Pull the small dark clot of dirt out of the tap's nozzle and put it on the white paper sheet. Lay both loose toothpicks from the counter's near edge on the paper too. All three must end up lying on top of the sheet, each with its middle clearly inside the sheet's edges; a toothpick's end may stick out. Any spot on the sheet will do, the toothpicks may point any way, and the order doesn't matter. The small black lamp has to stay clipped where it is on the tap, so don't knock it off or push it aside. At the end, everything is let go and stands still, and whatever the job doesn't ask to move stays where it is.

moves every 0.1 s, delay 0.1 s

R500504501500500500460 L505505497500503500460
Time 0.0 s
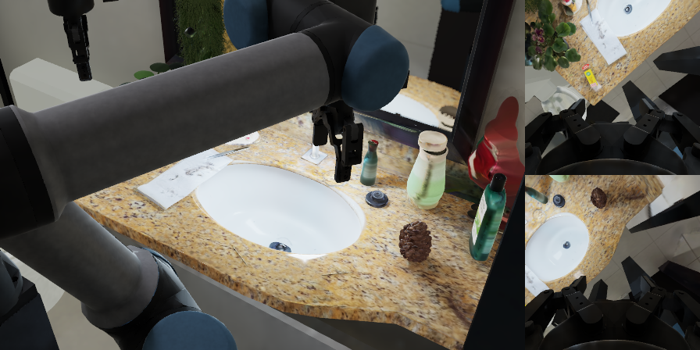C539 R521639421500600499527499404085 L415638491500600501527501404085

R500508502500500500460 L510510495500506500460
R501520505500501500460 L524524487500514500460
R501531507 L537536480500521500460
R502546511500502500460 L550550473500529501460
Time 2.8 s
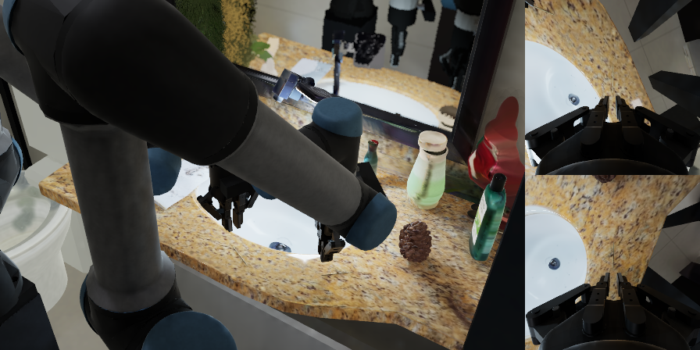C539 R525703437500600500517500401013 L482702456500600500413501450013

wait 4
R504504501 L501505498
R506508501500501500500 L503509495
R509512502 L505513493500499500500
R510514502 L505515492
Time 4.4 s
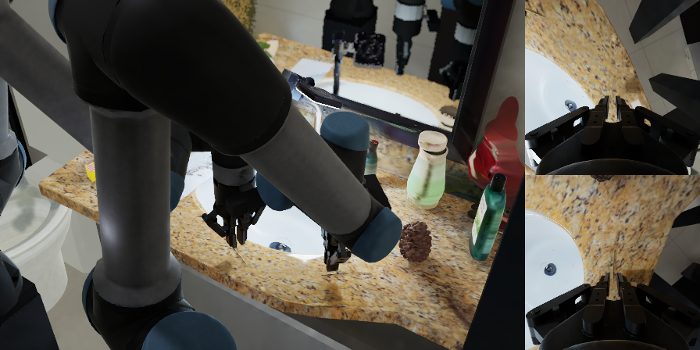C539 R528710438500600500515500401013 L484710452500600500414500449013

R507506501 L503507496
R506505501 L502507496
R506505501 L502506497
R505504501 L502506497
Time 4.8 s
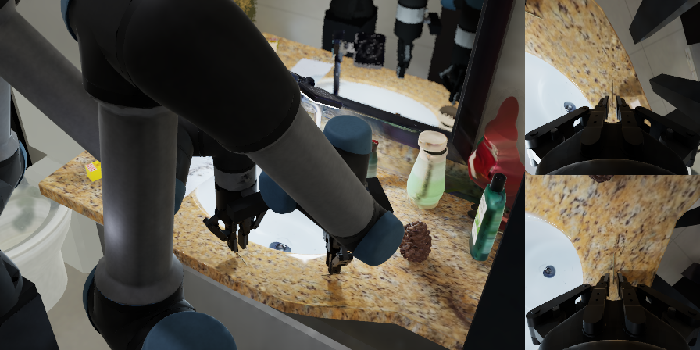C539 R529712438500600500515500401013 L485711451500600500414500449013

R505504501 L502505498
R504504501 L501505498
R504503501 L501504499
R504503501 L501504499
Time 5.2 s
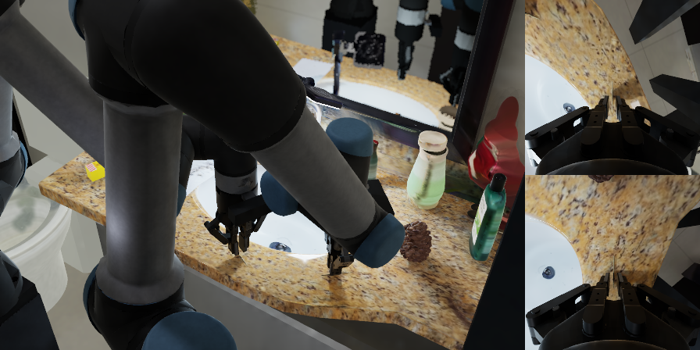C539 R530713438500600500515500401013 L485713450500600500414500449013

R504503501 L501504499
R504503500 L501504499
R504503500 L501504499
R504503500 L501504499
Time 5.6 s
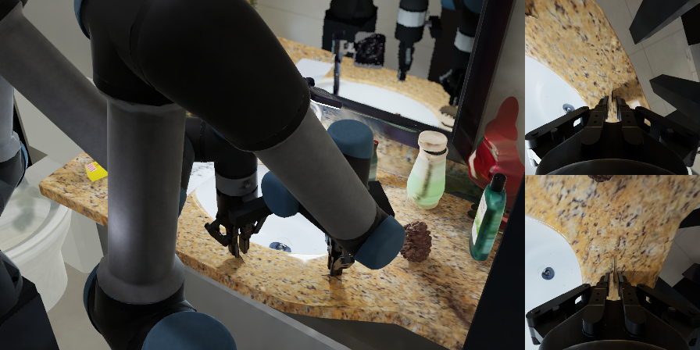C539 R530714438500600500515500401013 L485714450500600500414500449013

R503503500 L501504499
R503503500 L501504499
R502503500 L501504499
R502503500 L501504500
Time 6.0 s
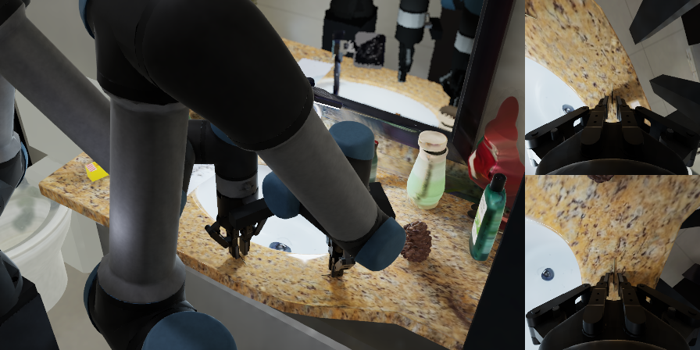C539 R531715438500600500515500401013 L485714450500600500414500449013

R501503500 L500503500
R501502500
hold
hold
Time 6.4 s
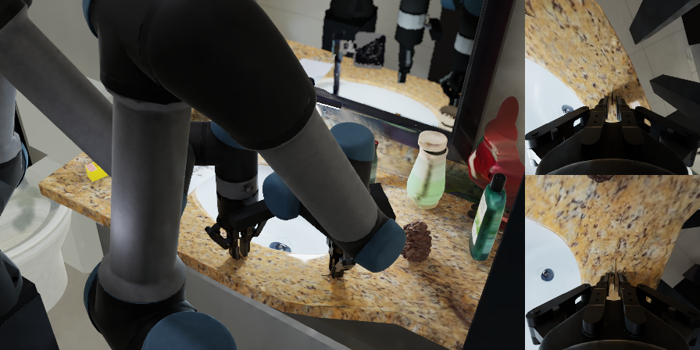C539 R531715438500600500515500401013 L485715450500600500414500449013

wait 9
R500500499500500500494 L501500500500499500494
R500500499500500500494 L501500500500499500494
R500500499500500500494 L501500500500499500494
R500501499
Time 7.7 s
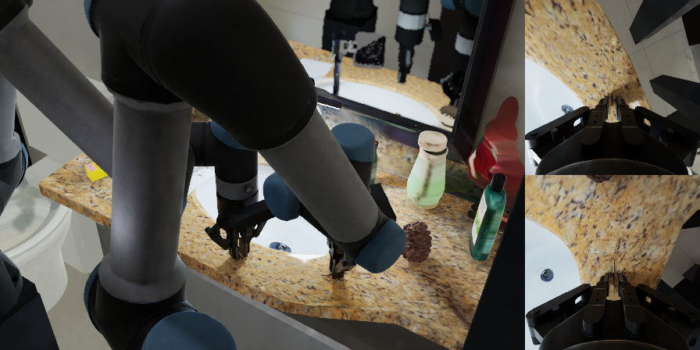C539 R531715438500600500515500401010 L485715450500600500414500449007

L499497500
L499497500
L499497500
L499497500
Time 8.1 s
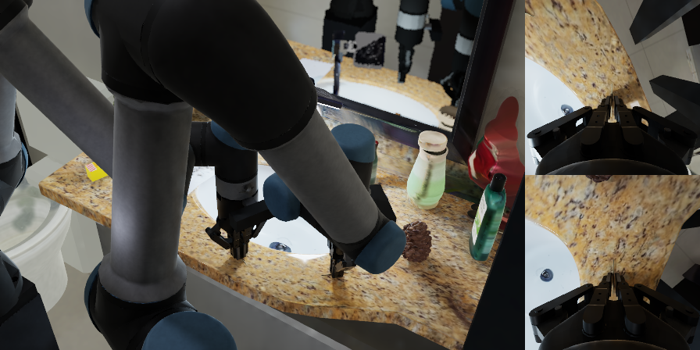C539 R531715438500600500515500401007 L485715450500600500415500448007

L500497500
L500497500
hold
hold
hold
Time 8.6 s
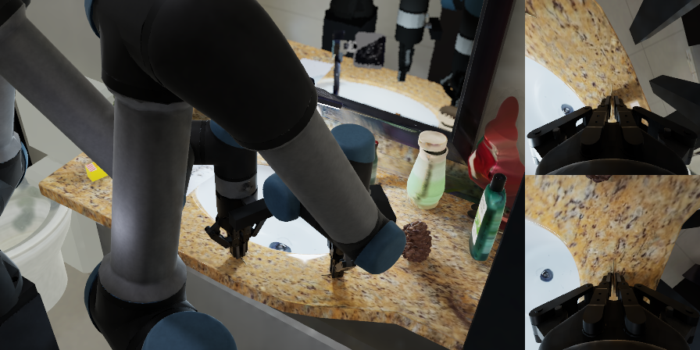C539 R531715438500600500515500401007 L485714450500600500415500448007

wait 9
L500501500
L500502500
L500502500
L500502500
hold
hold
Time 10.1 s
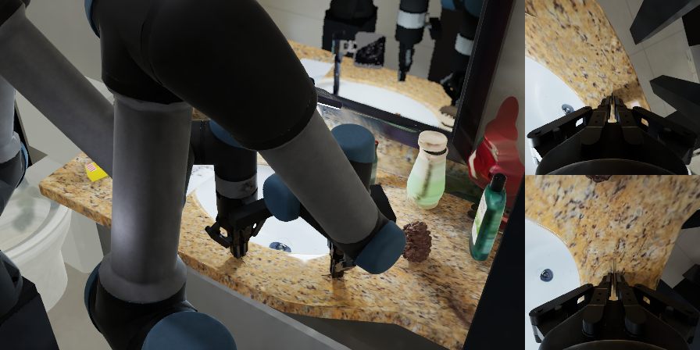C539 R531715438500600500515500401007 L485715450500600500414500448007

hold
hold
hold
hold
hold
hold
hold
hold
hold
hold
hold
L500501500
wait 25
L500501500
hold
hold
hold
hold
hold
hold
hold
hold
hold
hold
hold
R500500500500500500493 L500500500500500500493
R500500500500500500493 L500500500500500500493
R500500500500500500493 L500500500500500500493
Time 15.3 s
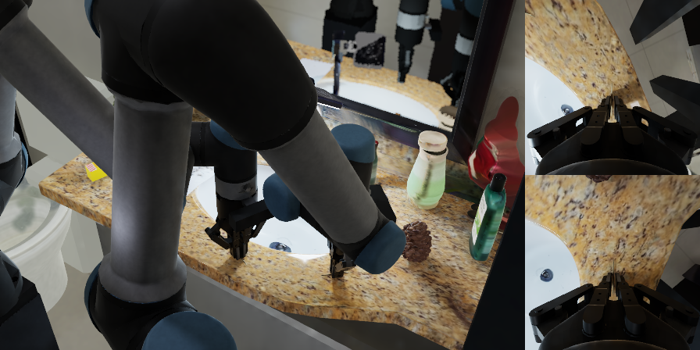C539 R531715438500600500515500401007 L485715450500600500414500448006

hold
L499499500
R500498500
R500498500
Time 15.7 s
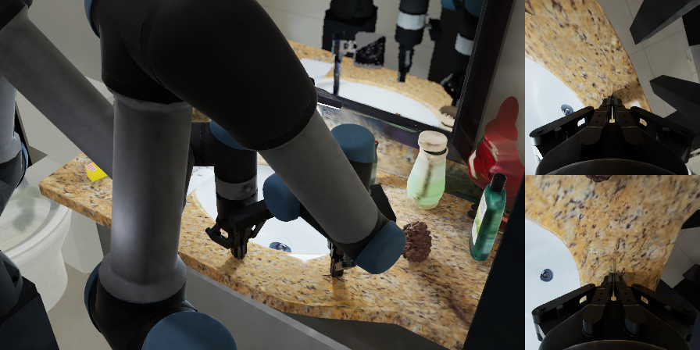C539 R531715438500600500515500401002 L485715450500600500414500448002

R500498500
R500498500
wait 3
R500493501 L499493501
R499488502 L498487502
R498482503 L498481503
R497479504 L498477504
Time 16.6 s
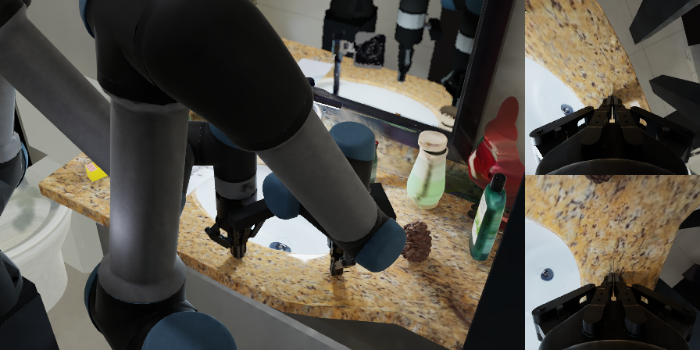C539 R531713438500600500515500401002 L484714450500600500414500448002

R496477504 L499474505
R496476504 L500473505
R496477504 L500473505
R497483504 L501479504
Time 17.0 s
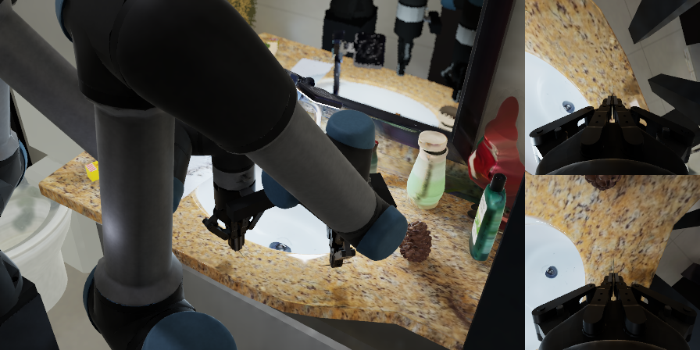C539 R530708439500600500515500401002 L484709451499600501414500448002

R498488503 L501484503
R498494502 L501489502
R499497502 L502493502
R499499501 L502494501
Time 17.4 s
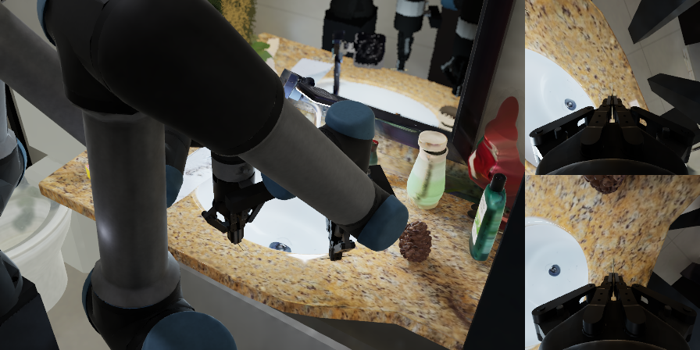C539 R530705439500600500515500401002 L483706451499600501414500448002

L502495501
L502496501
L501497501
hold
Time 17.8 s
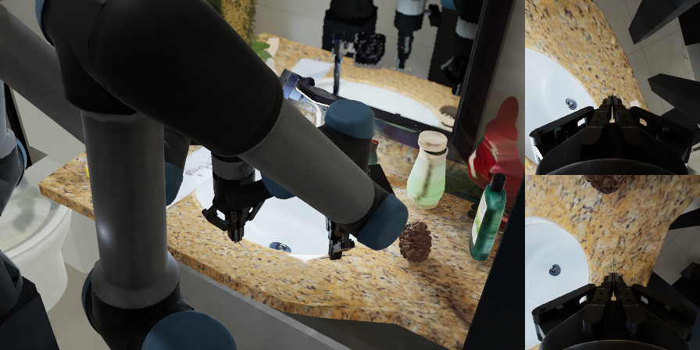C539 R530705439500600500515500401002 L484705452500600500414500448002

hold
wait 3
R499500501 L497501503500497500498
R498500502 L494501507500494500498
R495500503500498500498 L487500517499484500498
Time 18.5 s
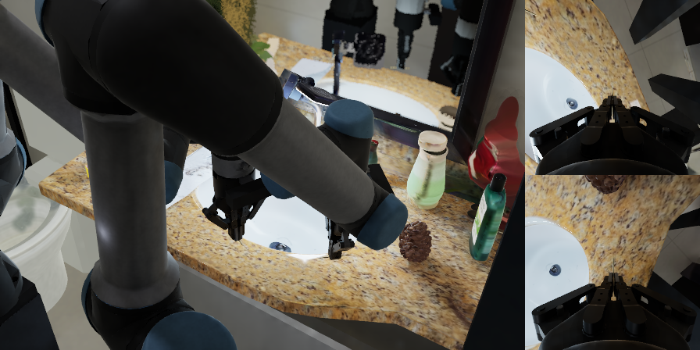C539 R529705439500600500515500401002 L484705452500600500415500447002

R493500505500496500498 L480500526499476500498
R489500507500493500498 L473499535499466500498
R486499509500491500498 L468499542500460500498
R481499512500489500498 L464499546500455500498
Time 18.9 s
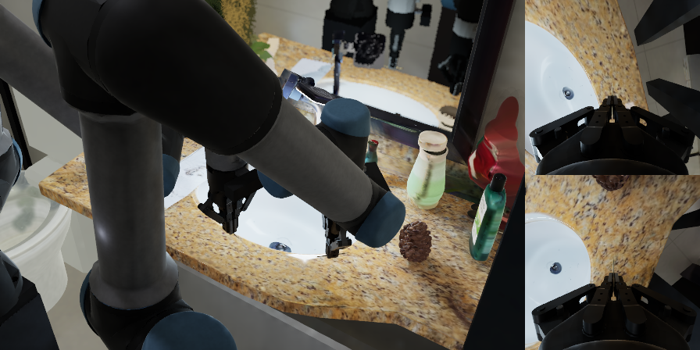C539 R528705441500600500518500402002 L479705459500600500428500431002

R478499514500487500498 L462499548500453500498
R474499517500485500498 L461498550500452500498
R471499519500483501498 L461498550500451500498
R470499519500482501498 L460498551500451500498
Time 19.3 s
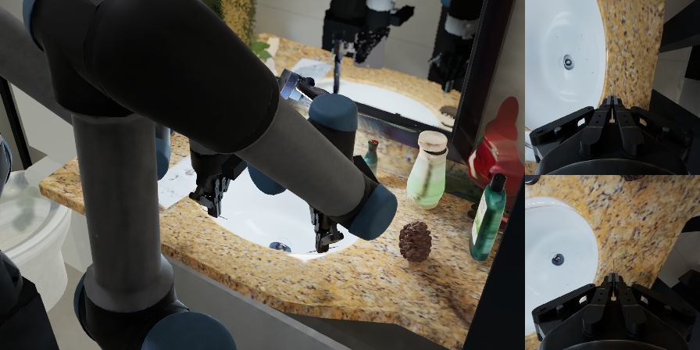C539 R522704444501600500529500404002 L470704471500600500460500408002

R469499520500482501498 L460499551500451500498
R470499519499483500498 L460499551500451500498
R471500518499484500498 L460499551500451501498
R473500516499485500498 L459499550500451501498
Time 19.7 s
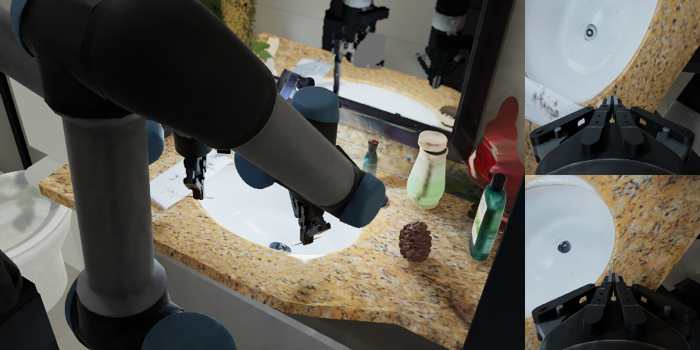C539 R515704449500600500542500409002 L461703483500600500500500400002

R475500515499486500498 L459499550500451501498
R478500513500487500498 L461500548500451500498
R480500512500488500498 L464502546500451500498
R483500510500490501498 L467512543500461500498
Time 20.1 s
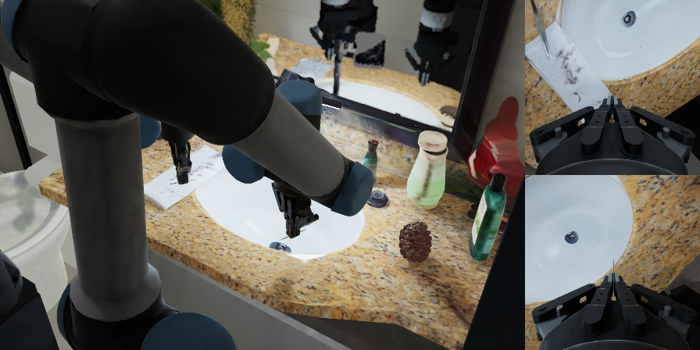C539 R510704453500600500552500415002 L452703495500600500539500408002

R485500509500491501498 L470523540500472500498
R487501508500492501498 L477529531500483500498
R489501506499494500498 L483531522500491500498
R491501505499495500498 L489526513500495500498
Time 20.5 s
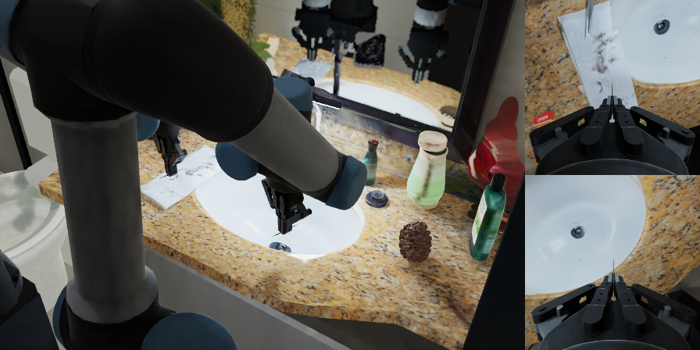C539 R506703455500600501558500419002 L446708504500600500559500419002

R493501503499496500498 L493521507
R496501502 L495514503
R497501501 L497510501
L498507499
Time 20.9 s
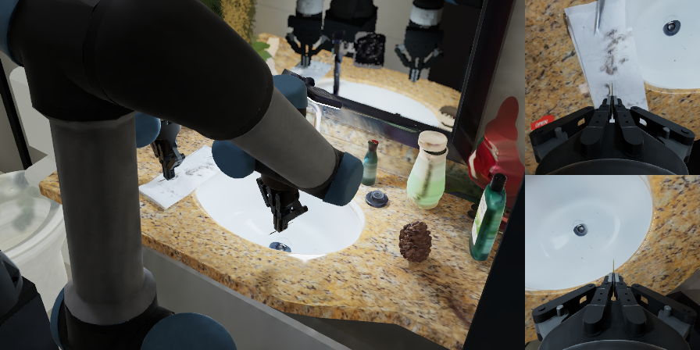C539 R505703456500600500560500420002 L444711506501600501561500421002

L498505499
L498504499
L498504499
L498503499
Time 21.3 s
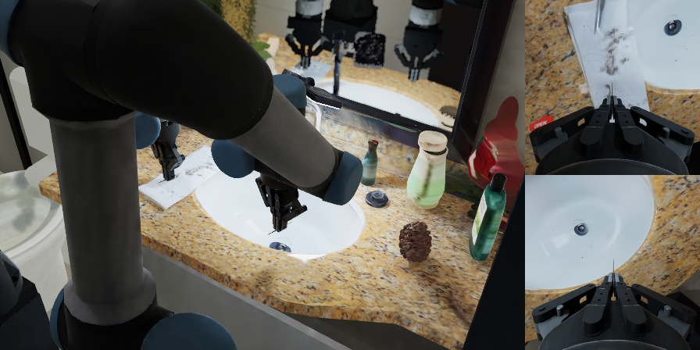C539 R504704456500600500561500421002 L444712506501600501561500421002

L499502499
hold
hold
hold
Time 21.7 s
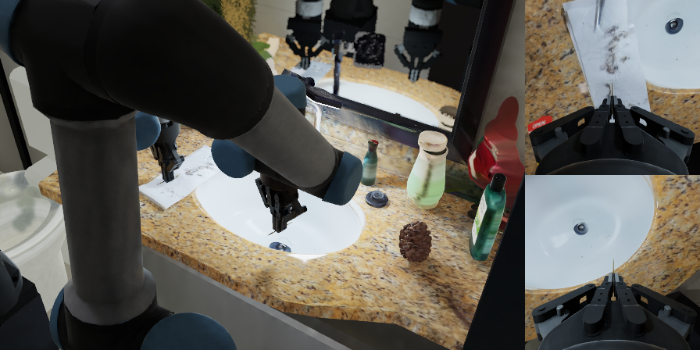C539 R504704456500600500561500421002 L444713506500600500561500421002

hold
L500500500500500500514
L500500500500500500511
L500500500500500500511
L500500500500500500511
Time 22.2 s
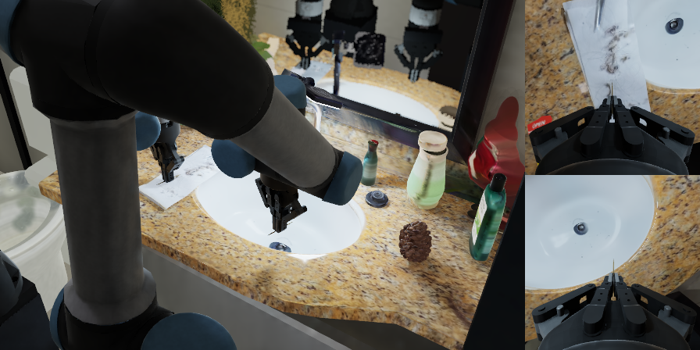C539 R504704456500600500561500421002 L444713506500600500561500421015

hold
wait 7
L499493499
L498487499
R495500504 L494469497
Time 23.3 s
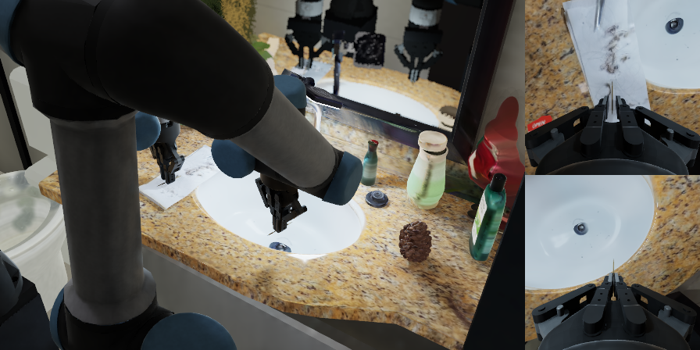C539 R504704456500600500561500421002 L444712505500600500561500421013

R489500509 L490452496
R473500522 L477440497500500500509
R458500533 L464433498500500500509
R442500546 L448433500500500499521
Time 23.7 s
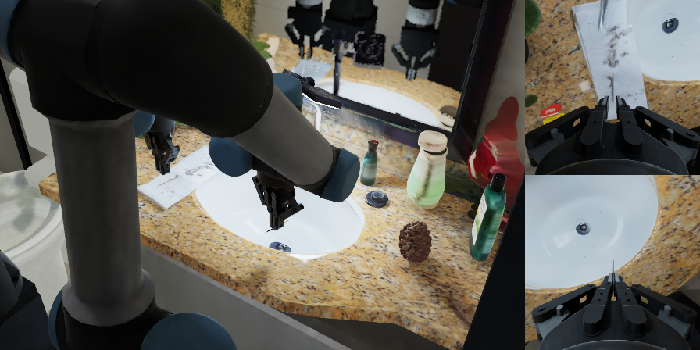C539 R502704458500600500561500421002 L441704504499600500561500421013

R431500555 L436434501500500499520
R423500560 L428436501500500499524
R419500563 L423439501500500499523
R417500565 L420440501500500500523
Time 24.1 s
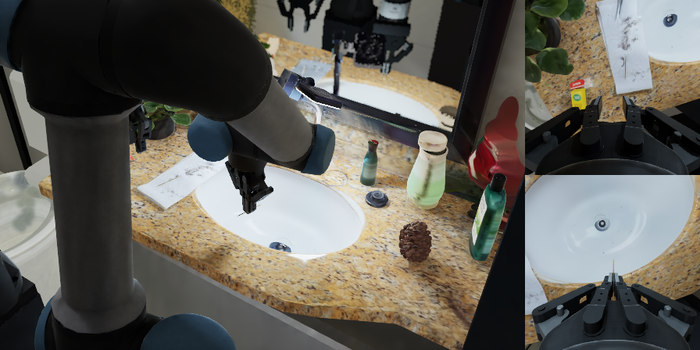C539 R485703473500600500561500421002 L425686505500600500561500421034

R416500565 L419441501500500500523
R417501564 L418441501500500500523
R418503563 L418440501500500499522
R429514554 L423443501501500499521
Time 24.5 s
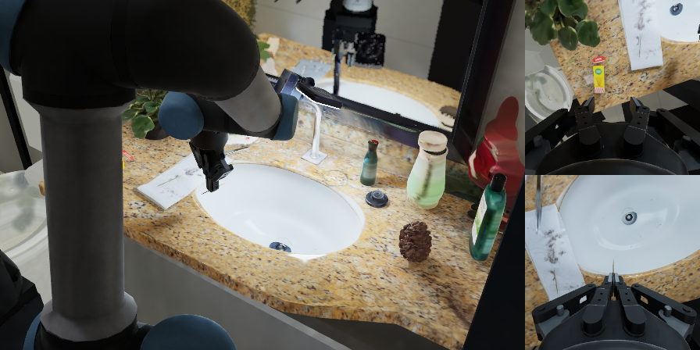C539 R466703489500600500561500421002 L405673506499600499561500421058

R440525545 L427446501501500499520
R456531532 L437453501501500499515
R470533521 L446459501501500500514
R482527512 L459468500500500500508
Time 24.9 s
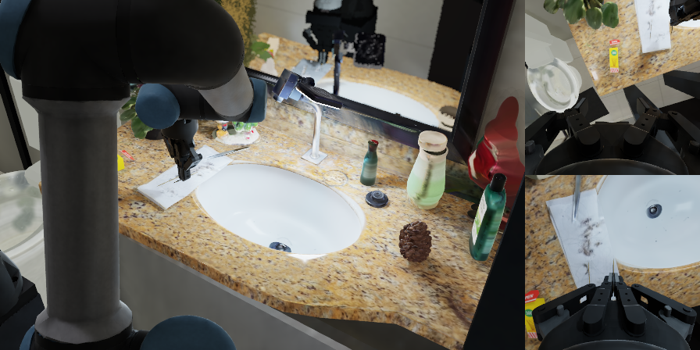C539 R453707498500600500561500421002 L390662506500600500561500421078

R490520506 L469475500500500500507
R494513503 L480483500
R497508501 L488489500
R498505501 L494493500
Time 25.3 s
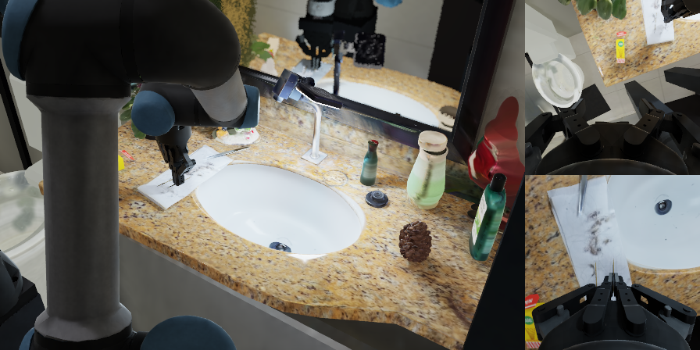C539 R450712501500600500561500421002 L382656506499600499561500421085

R498503500 L497495500
R498503500 L499496501
R499502500 L500498501
hold
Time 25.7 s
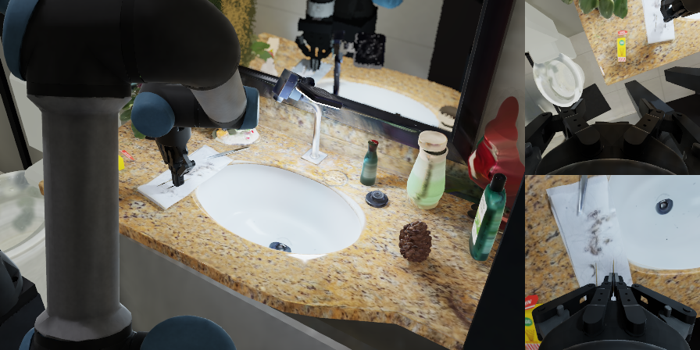C539 R450713501500600500561500421002 L380655506500600500561500421085

hold
hold
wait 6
R500500500500500500514
R500500500500500500511
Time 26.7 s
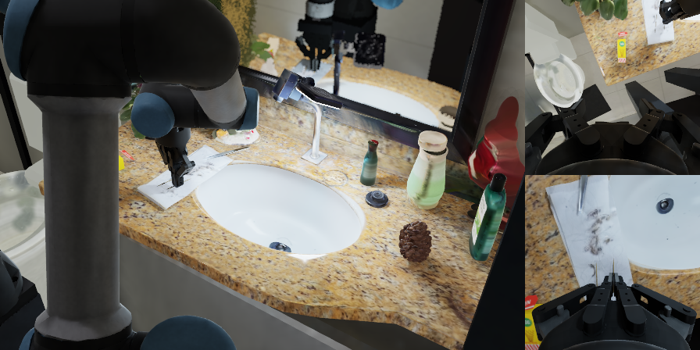C539 R450713501500600500561500421002 L381655506500600500561500421085

R500500500500500500511
R500500500500500500511
R500500500500500500506
hold
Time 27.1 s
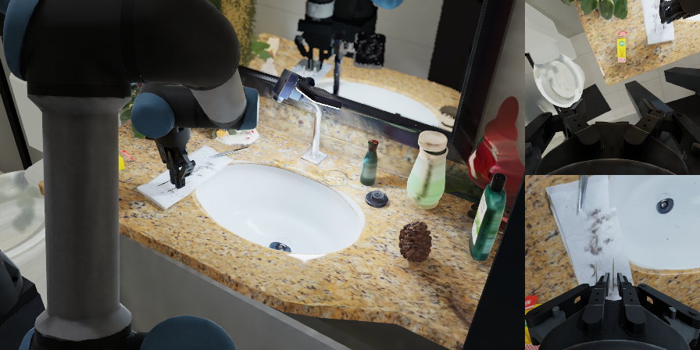C539 R450713501500600500561500421013 L381655506500600500561500421085

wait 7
R501493500
R501486500
R508469502502501498500
R515453503504501495500
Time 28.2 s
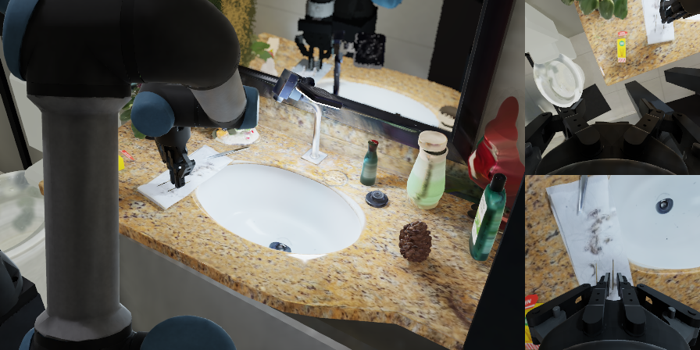C539 R450711501500600499561499421013 L381655506500600500561500421085

R532442507511502486500
R547435510516503477500
R560432513521504470500
R568431514525505465500
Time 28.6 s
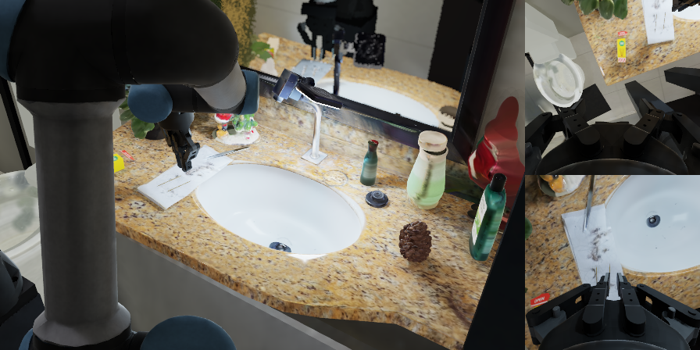C539 R458698503513599508560499420013 L381655506500600500561500421085

R572430514526505463500
R573429514527505461500
R570432512526505463500
R567435511525505464500
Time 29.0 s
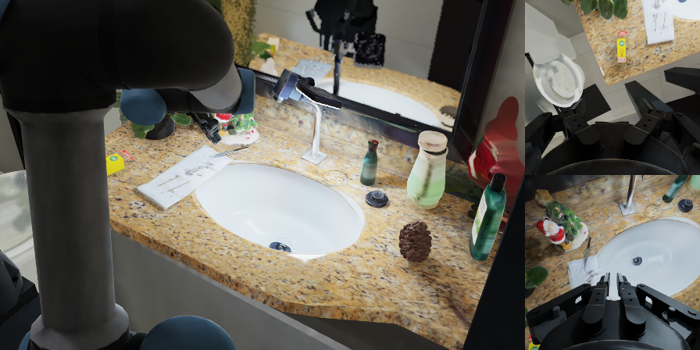C539 R475682507542586528557498418013 L381655506500600500561500421085

R558443509522505469500
R550450507519504473500
R538463504514503480500
R529473503510503485500
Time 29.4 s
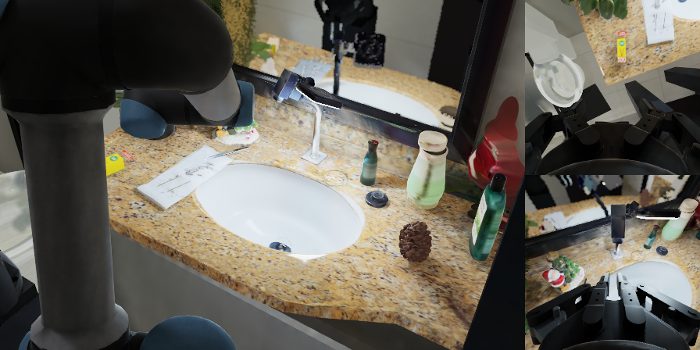C539 R489668509563567540554500416013 L381655506500600500561500421085

R519484501506502490500
R512491500504501494500
R507497499502501497500
R504499499
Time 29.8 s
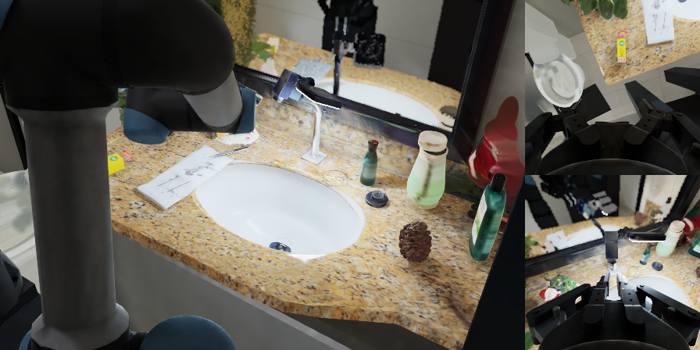C539 R492664510568560542553500415013 L381655506500600500561500421085

R503501499
R502502499
R502502499
R501502499
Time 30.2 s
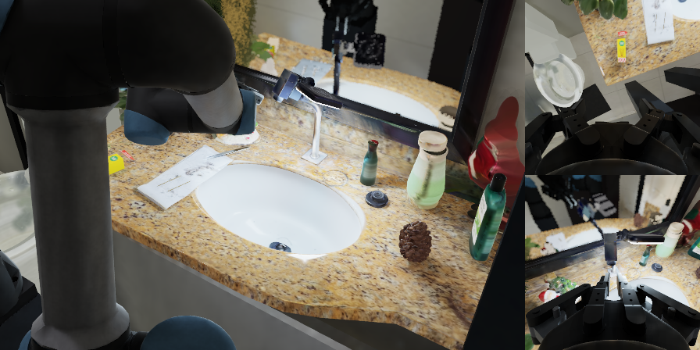C539 R493664510569559542552500415013 L381655506500600500561500421085

hold
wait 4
R503503503
R505506505
R507509508
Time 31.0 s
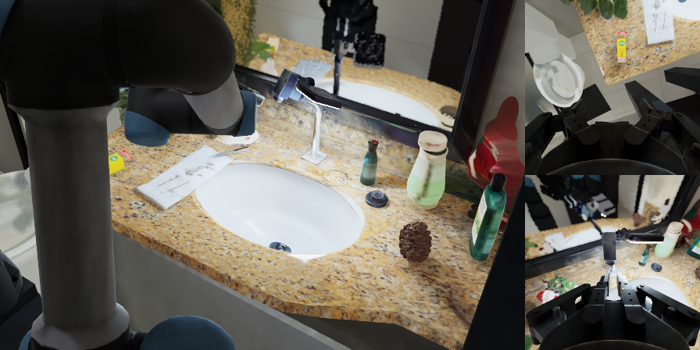C539 R494665509569559542552500415013 L381655506500600500561500421085

R508510509500499500500
R509510510
R508509509
R508508509
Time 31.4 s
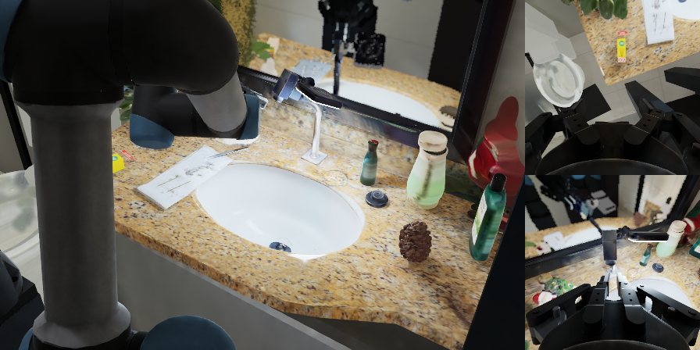C539 R496668511569559542552500415013 L381655506500600500561500421085

R507507508500498500500
R506506508
R505506507
R504504506
